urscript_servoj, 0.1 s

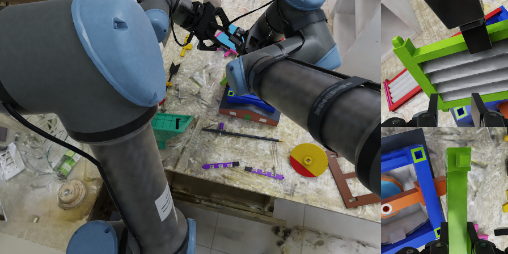R joints -57 -114 -104 -30 102 -127, 604 45 251, 19 37 -91, 27 87 41, 17. L joints -75 -119 -99 -60 43 140, 656 99 249, 10 -72 -68, -81 33 -48, 32. Camera 91 7 885, 36 21 -91, 23 -96 -13
servoj([-0.9887, -1.9915, -1.8172, -0.5283, 1.7725, -2.2140]) # right
rq_move(206) # right
servoj([-1.3083, -2.0703, -1.7247, -1.0436, 0.7528, 2.4437]) # left
rq_move(162) # left

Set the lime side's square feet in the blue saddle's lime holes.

servoj([-0.9821, -1.9981, -1.7782, -0.5998, 1.7617, -2.2418]) # right
rq_move(255) # right
servoj([-1.2878, -2.0681, -1.7466, -1.0282, 0.7528, 2.4643]) # left
